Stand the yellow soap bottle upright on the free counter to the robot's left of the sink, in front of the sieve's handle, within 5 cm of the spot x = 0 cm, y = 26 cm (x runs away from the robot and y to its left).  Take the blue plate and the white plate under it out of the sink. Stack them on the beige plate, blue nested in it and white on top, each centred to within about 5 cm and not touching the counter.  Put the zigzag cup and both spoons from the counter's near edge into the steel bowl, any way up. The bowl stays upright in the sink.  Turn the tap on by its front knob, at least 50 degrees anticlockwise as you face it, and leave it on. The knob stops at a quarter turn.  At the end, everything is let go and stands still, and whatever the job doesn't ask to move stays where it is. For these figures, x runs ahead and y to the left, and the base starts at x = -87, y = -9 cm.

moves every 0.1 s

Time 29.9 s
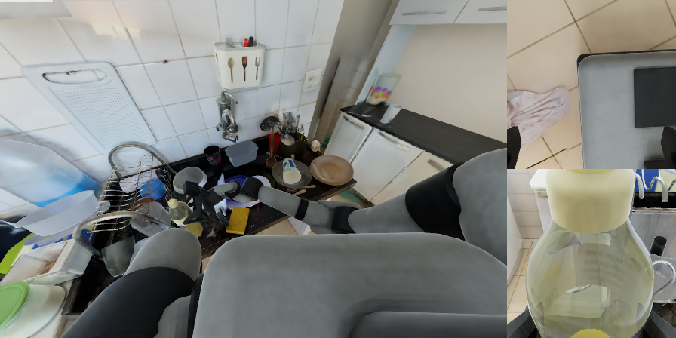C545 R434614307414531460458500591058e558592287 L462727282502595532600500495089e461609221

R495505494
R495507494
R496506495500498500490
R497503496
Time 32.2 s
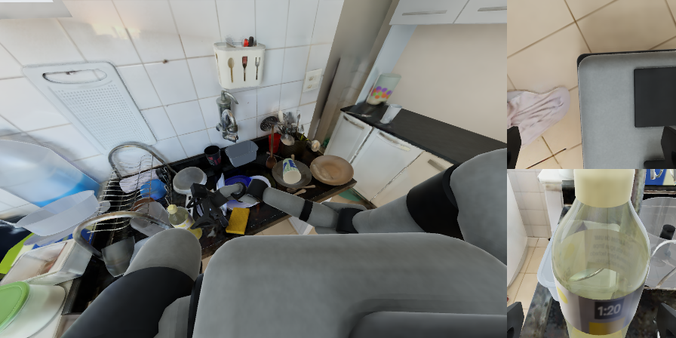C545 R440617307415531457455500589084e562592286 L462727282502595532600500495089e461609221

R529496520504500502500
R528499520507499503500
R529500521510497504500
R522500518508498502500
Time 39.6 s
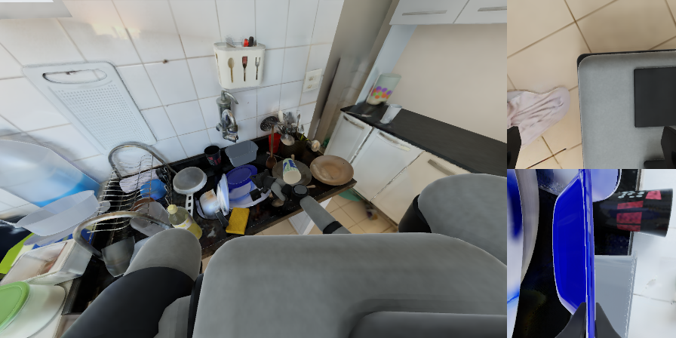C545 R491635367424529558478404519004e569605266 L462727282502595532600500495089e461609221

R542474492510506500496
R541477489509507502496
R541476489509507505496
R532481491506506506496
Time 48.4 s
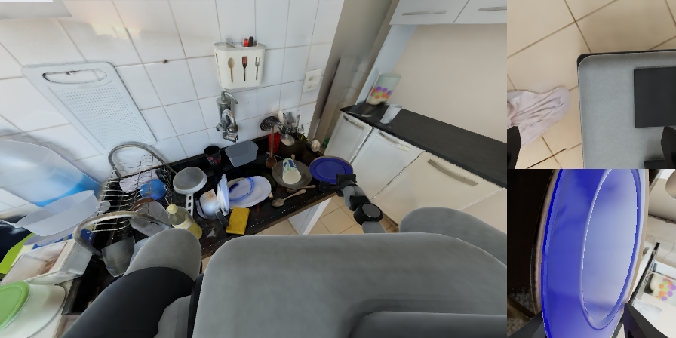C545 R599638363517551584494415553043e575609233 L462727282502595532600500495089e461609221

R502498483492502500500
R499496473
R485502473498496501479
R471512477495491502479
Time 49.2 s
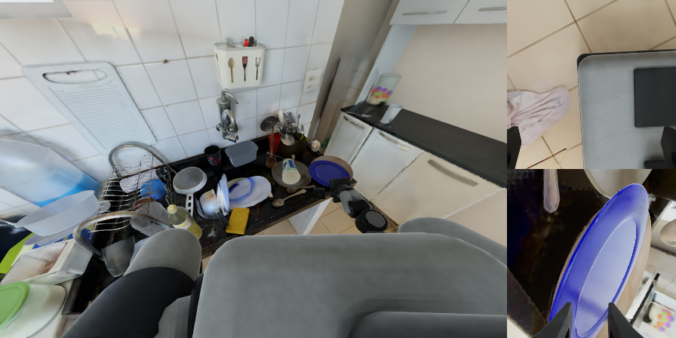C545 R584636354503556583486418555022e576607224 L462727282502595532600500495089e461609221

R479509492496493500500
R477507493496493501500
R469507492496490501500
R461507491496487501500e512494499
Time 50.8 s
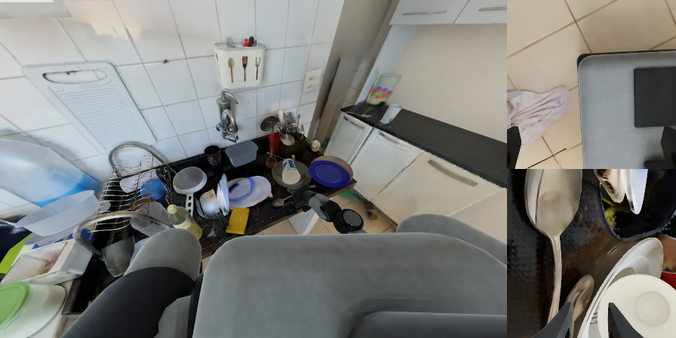C545 R537641345462564566463424553022e583604227 L462727282502595532600500495089e461609221

R481499494498494500500
R481498493498494499500
R473498489497492499500
R467496487497490501500
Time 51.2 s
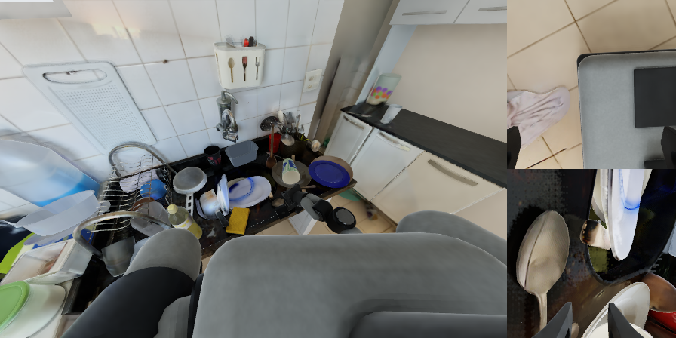C545 R526640342455566560458425551022e584604229 L462727282502595532600500495089e461609221

R481497493498494500500
R487498494498496499500
R486499491498496499500
R485498491499496500500
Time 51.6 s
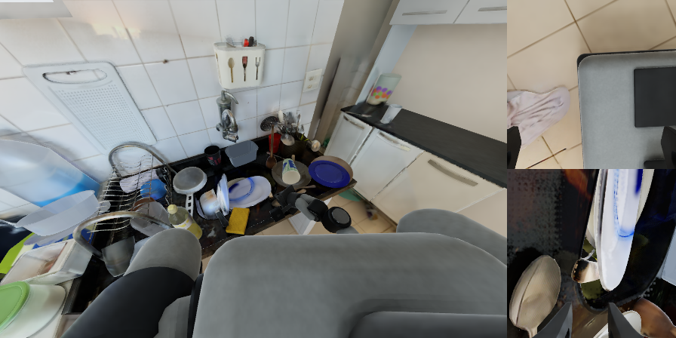C545 R520639339451566556455425549022e583604231 L462727282502595532600500495089e461609221

R488498493499497500500
R491498495
R493498495499498499500e504497503
R494499496e505497504
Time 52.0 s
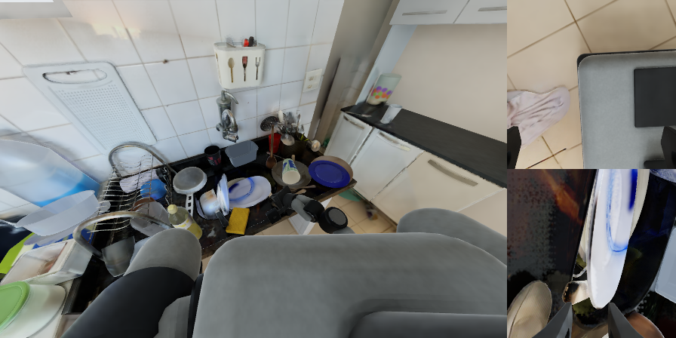C545 R515638337448566554454425548022e583604231 L462727282502595532600500495089e461609221

R495499496499498499500
R495500496
R495500495498498499500
R497500496
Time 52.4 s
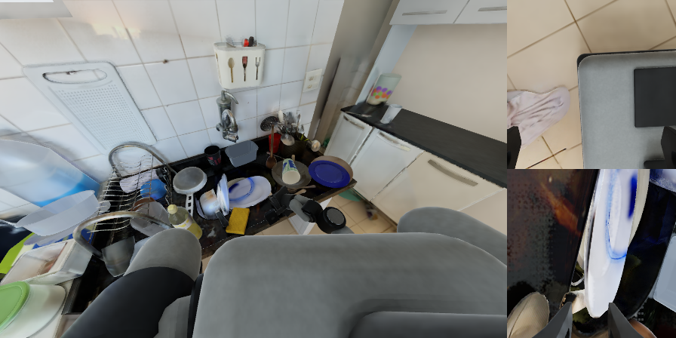C545 R513638336448567553453426548022e584604232 L462727282502595532600500495089e461609221

hold
hold
R500501498
R500501498
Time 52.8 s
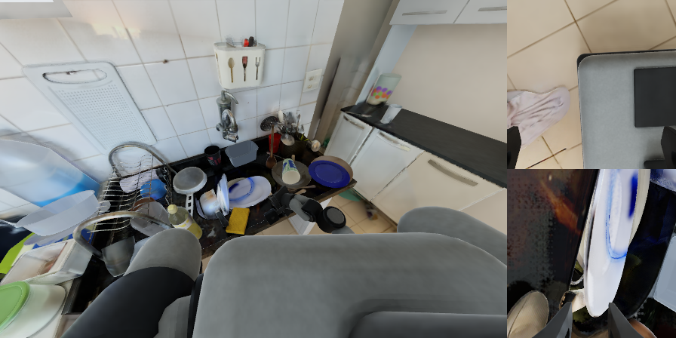C545 R513638336448567553453426548022e584604232 L462727282502595532600500495089e461609221

hold
hold
R497503503
R493508506
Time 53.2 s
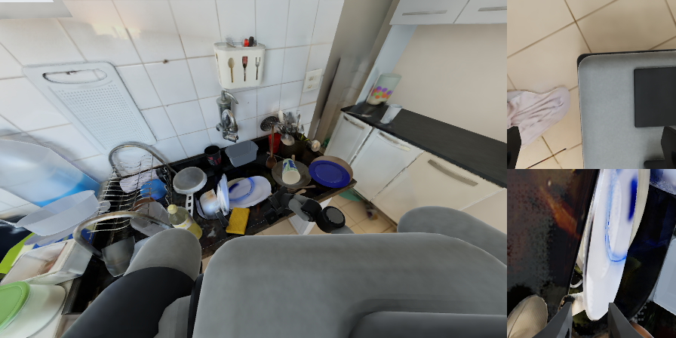C545 R512638336447568552452426548022e583604233 L462727282502595532600500495089e461609221

R490516512500501501500
R488520516
R488517516
R489513516
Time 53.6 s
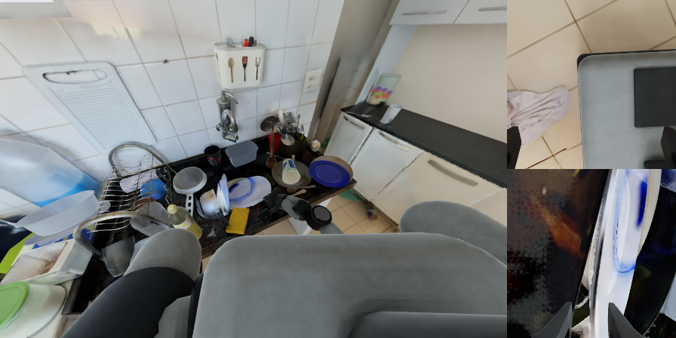C545 R507646341448568552453427549022e578607238 L462727282502595532600500495089e461609221

R491510513
R492509510e495501513
R494507507500500500495e497500510
R497506507500500500495
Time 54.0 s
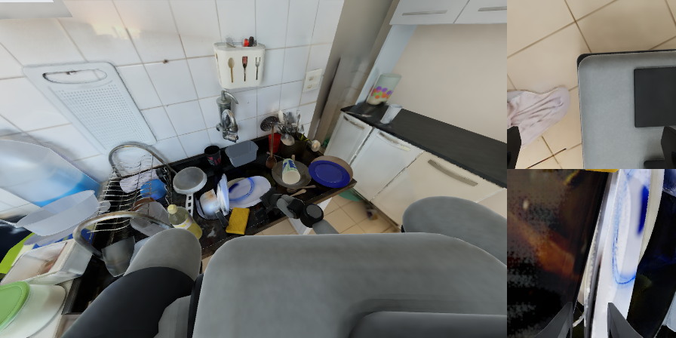C545 R504650344447568551453427549020e576608242 L462727282502595532600500495089e461609221

R500503505501501500479
R501501503501501500482
R500501501500500501495
R500501500500500501495
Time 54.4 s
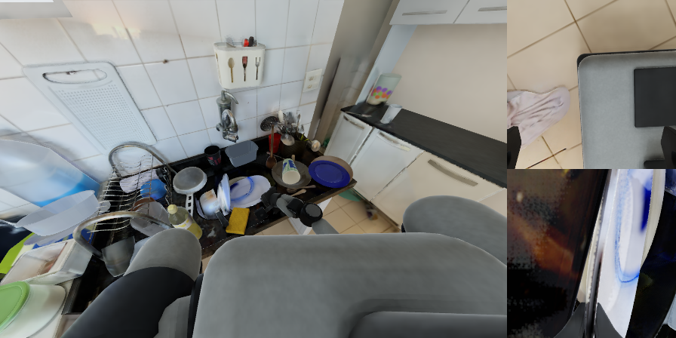C545 R504650345447568551453426549005e575608243 L462727282502595532600500495089e461609221

R501501501500501500495
R501499501501501500495
R500498500
R501496500503500500495
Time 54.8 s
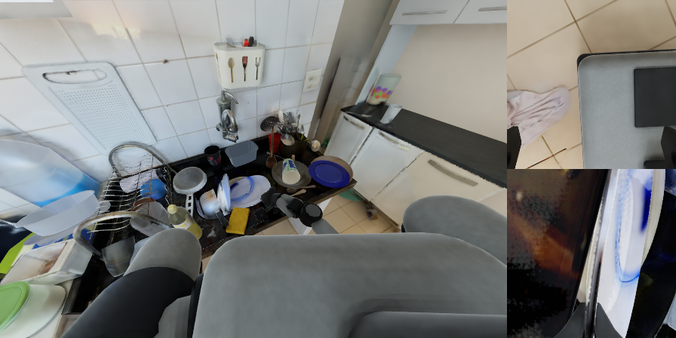C545 R504650345448568552453426548005e576608243 L462727282502595532600500495089e461609221

R501494500504500499495
R500491501504500499495
R498489501504500500495
R498489500504499501495
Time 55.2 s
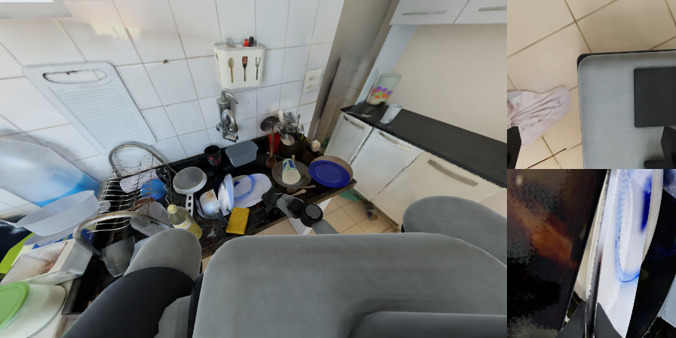C545 R505649345450567555451426545005e576607242 L462727282502595532600500495089e461609221

R498488499505499501495
R498488500505500500495
R498489500504500500495
R498489500504499501495
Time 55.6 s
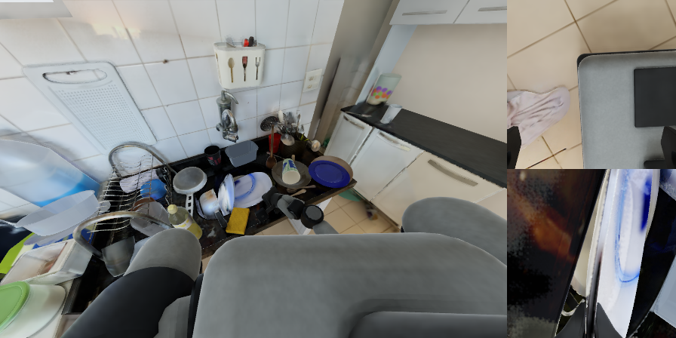C545 R506648345451566557449425543005e577607241 L462727282502595532600500495089e461609221

R499489501504499501495
R500489502504500500495
R501489503504500500495
R502490502504500500495
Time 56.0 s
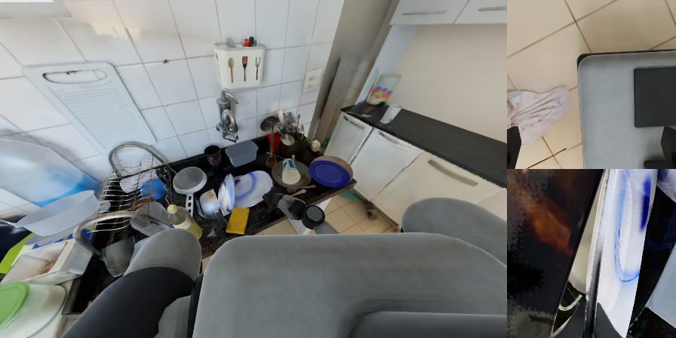C545 R506647345451565559448425540005e578607241 L462727282502595532600500495089e461609221

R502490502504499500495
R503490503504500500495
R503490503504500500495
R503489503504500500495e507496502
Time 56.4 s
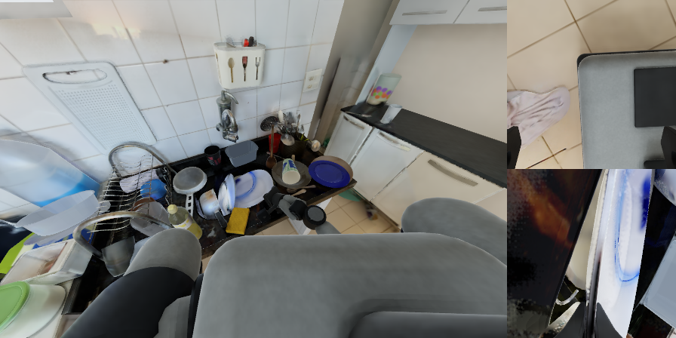C545 R507646345452564560447424538005e579606240 L462727282502595532600500495089e461609221

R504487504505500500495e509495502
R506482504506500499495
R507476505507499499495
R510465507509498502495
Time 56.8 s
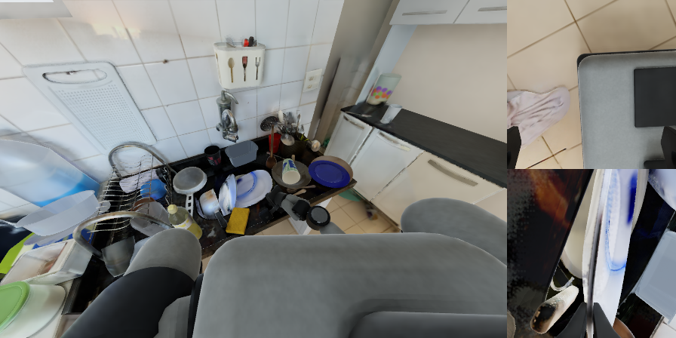C545 R510640346452560564446422532002e583604240 L462727282502595532600500495089e461609221

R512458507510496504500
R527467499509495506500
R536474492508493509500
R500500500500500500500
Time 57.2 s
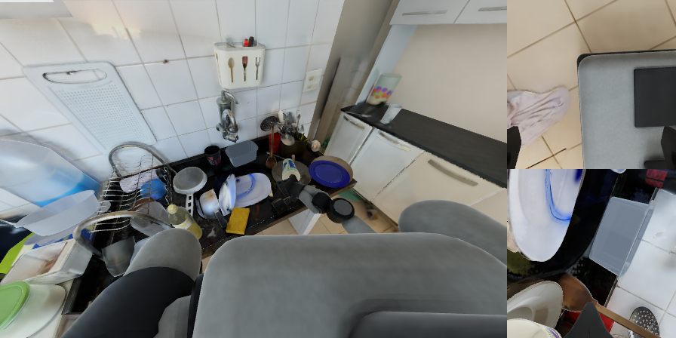C545 R520624348443545569453413518000e592600238 L462727282502595532600500495089e461609221

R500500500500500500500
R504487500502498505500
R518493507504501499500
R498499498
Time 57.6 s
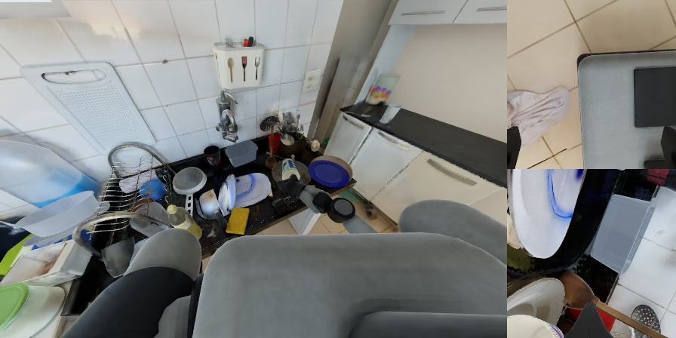C545 R521624349443545569453413517000e593599239 L462727282502595532600500495089e461609221

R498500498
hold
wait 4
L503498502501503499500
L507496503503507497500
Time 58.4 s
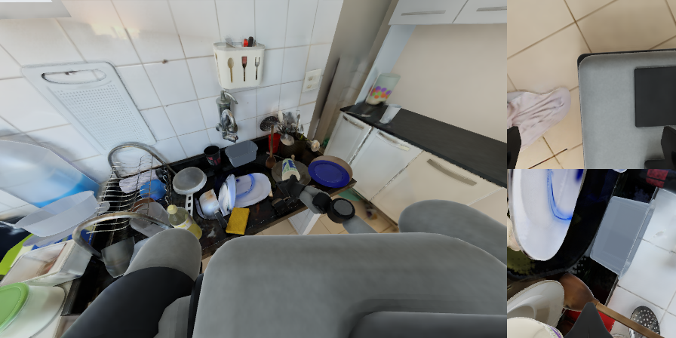C545 R521625348443545569453413517000e593599239 L462727282503595532600499493089e460608220

L513493504506513496500
L517491507508517495500
L519491505508518495500
L518491503508518495500
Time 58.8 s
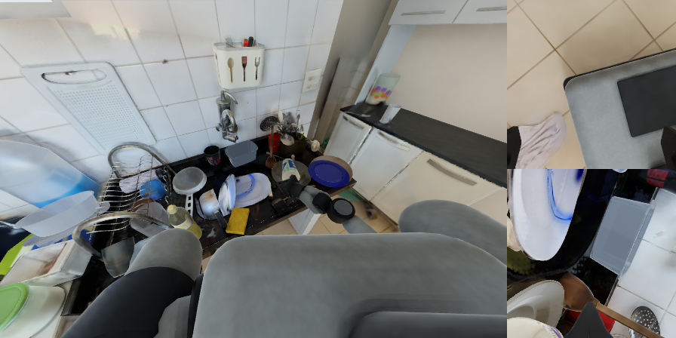C545 R521625348443545569453413517000e593599239 L468724284515591539596495473089e456607220

L518491504508517494500e479493506
L518491505508517494500e479494510
L514491507508518495500
L513490509508518496500
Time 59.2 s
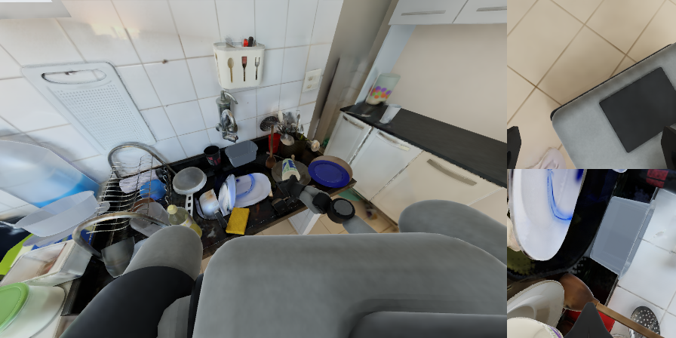C545 R521625348443545569453413517000e593599239 L476720287535582544585492447089e448605222

L516491507508518495500
L518491506508518495500
L516492505508518496500
L517491507508517495500
